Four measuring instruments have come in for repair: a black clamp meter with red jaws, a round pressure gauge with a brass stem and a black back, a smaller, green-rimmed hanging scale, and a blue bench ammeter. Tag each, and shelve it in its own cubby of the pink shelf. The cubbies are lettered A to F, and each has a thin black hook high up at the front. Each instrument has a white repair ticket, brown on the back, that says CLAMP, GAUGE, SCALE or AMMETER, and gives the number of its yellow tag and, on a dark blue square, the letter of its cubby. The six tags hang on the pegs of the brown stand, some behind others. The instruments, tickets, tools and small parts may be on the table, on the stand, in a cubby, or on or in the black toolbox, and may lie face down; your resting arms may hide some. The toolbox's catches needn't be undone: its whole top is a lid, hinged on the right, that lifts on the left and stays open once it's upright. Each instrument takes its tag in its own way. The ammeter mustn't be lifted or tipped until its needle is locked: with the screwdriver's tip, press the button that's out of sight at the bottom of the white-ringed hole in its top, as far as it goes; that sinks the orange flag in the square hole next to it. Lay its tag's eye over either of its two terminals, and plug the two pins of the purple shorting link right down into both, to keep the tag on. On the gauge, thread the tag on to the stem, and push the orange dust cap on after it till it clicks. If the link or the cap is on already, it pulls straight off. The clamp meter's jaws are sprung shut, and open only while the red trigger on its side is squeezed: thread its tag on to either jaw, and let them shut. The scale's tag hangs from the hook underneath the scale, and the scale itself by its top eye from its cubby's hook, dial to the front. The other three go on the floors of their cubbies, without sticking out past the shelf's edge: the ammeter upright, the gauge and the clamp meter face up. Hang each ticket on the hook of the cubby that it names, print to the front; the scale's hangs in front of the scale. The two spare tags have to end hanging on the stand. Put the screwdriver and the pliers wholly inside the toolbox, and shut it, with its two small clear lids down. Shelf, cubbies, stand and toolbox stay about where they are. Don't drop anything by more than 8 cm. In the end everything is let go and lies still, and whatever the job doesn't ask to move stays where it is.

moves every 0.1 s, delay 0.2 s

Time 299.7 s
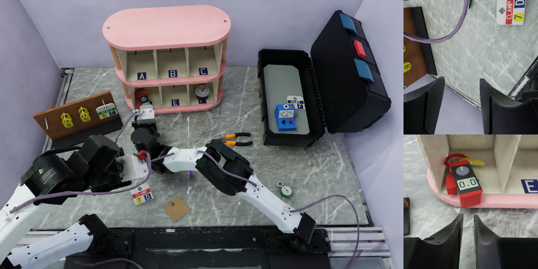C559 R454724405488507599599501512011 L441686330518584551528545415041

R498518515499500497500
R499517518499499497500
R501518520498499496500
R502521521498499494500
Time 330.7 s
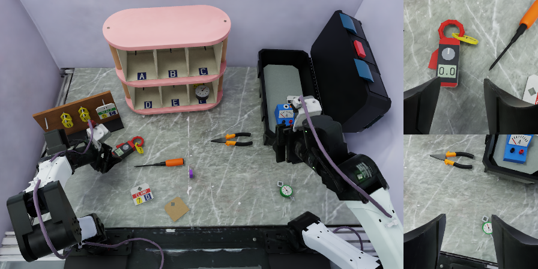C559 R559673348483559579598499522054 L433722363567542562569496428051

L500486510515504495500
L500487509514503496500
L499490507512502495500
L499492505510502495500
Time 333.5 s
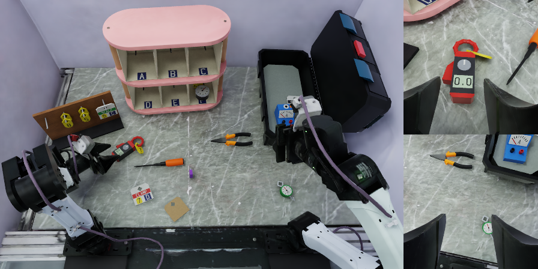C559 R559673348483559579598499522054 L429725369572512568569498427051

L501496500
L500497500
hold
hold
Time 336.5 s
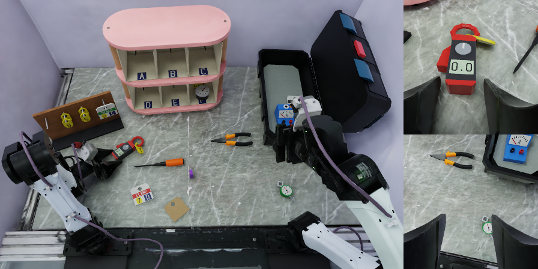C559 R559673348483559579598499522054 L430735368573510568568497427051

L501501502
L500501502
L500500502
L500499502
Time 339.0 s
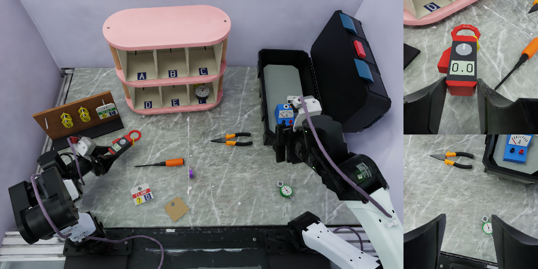C559 R559673348483559579598499522054 L437712360559510580580502440034

L511479502501458491490
L493508513490459488490
L482520520487458491490
L480506519495461494490
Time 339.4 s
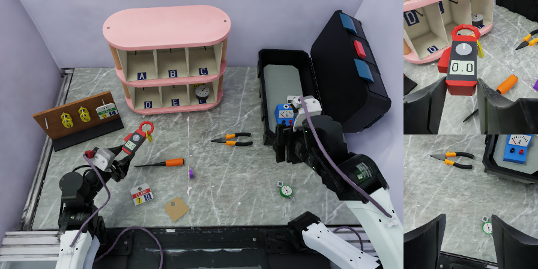C559 R559673348483559579598499522054 L450702355549501587587504451034

L481496519501464495490
L479490522504466495490
L480482524508468493490
L486477524511471492490
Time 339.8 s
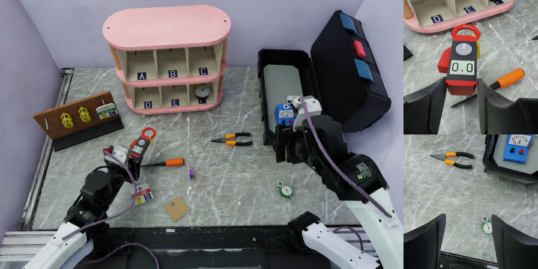C559 R559673348483559579598499522054 L452711358528515595596503471034

L492472524514474490490
L499469527515478488490
L504467530516481486490
L507466535517483485490
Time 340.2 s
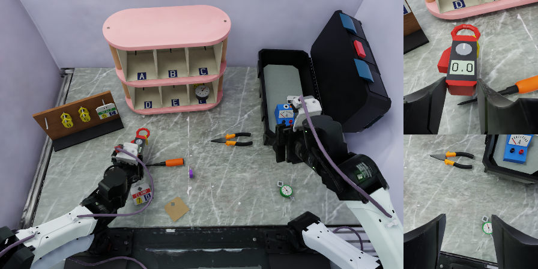C559 R559673348483559579598499522054 L451717362509520598599511489034

L510470538517484485490
L511478538515486486490
L510484538514486487490
L509489535512488489490
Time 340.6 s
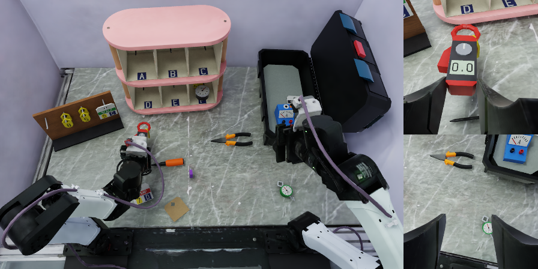C559 R559673348483559579598499522054 L454719371498516599600510500034

L507494533509489491490
L503490523508491492490
L500486515508493492490
L496483509508493492490
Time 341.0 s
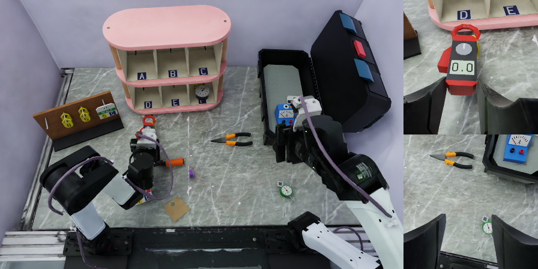C559 R559673348483559579598499522054 L458722379493514599599508506034

L495484507508494493490
L495486507507494493490
L496486506507495494490
L496488506506495494490
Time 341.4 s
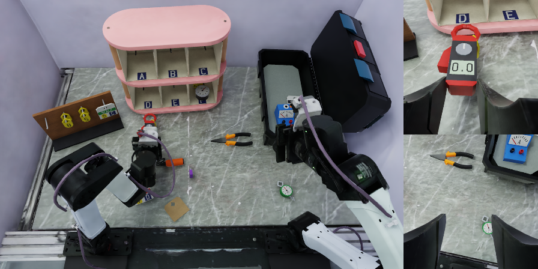C559 R559673348483559579598499522054 L458721380491512599599506508034

L496491504504497496490
L497494503503498497490
L499498501
hold
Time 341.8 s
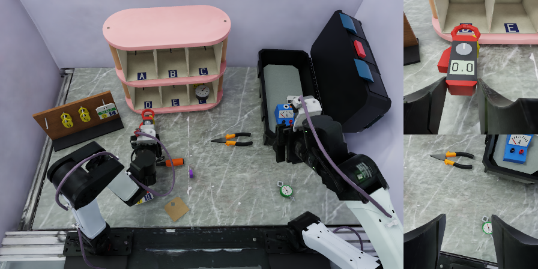C559 R559673348483559579598499522054 L457718381488508599599501512034

L501502499
L501502499
L501502499
L501502499
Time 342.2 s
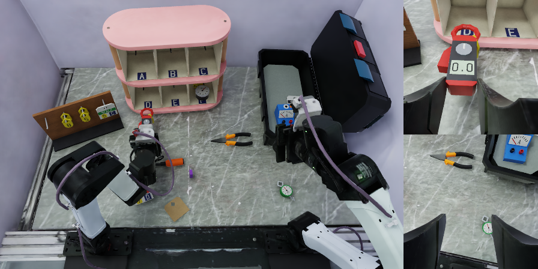C559 R559673348483559579598499522054 L457718382488507599599500512034

L501502499
L501502499
L501502499
L501502499
L501502499
L501502499
L501502499
L500502499
L500502499
L500502499
L504506509499503501490
L509509520500505501490
L508508532501506501490
L506500541504505500490
L504491545506505498490
L503487545507505498490
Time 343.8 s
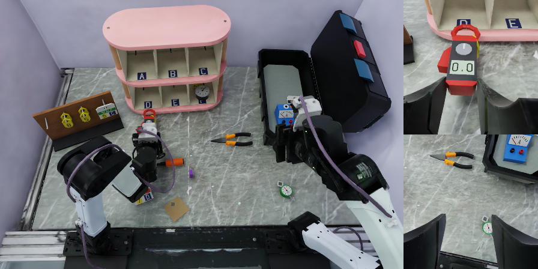C559 R559673348483559579598499522054 L458724389490511599600503509034

L503489545506506499490
L502491544505506500490
L501492544504506501490
L500494544503505501490
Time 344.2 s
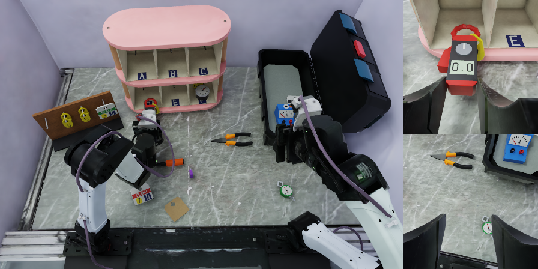C559 R559673348483559579598499522054 L457723401493508599600501507034

L498496543503504502490
L496498542502502502490
L495497537502501502490
L495494533503501501490
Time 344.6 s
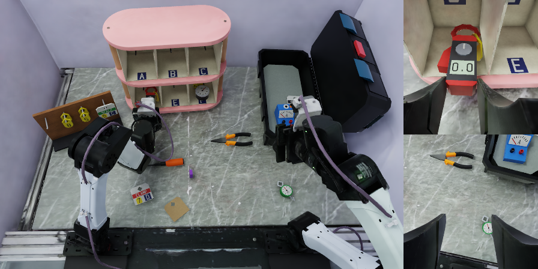C559 R559673348483559579598499522054 L456722414495505600600500505034

L496496523503500501490
L496501515502500501490
L492507507500496502490
L489508504499494502490
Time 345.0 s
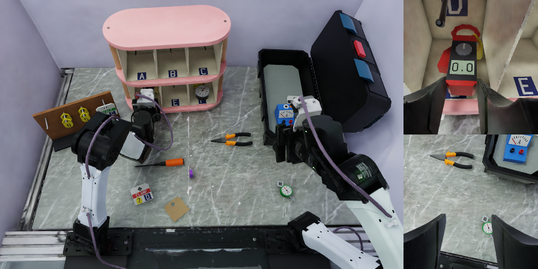C559 R559673348483559579598499522054 L455723421494505600600500506034

L489504504500494501490
L488504503499492501490
L486505502499489501490
L485507501499488501490
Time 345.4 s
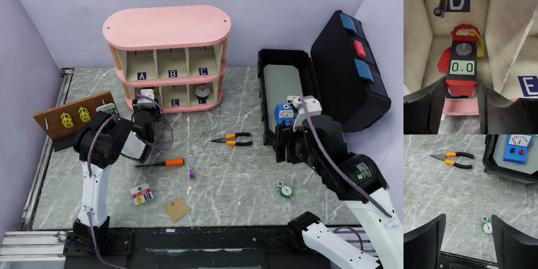C559 R559673348483559579598499522054 L454724422491505599600500509034

L487508500498488501490
L489506499499490500490
L494504500499492499490
L498503500500494499490
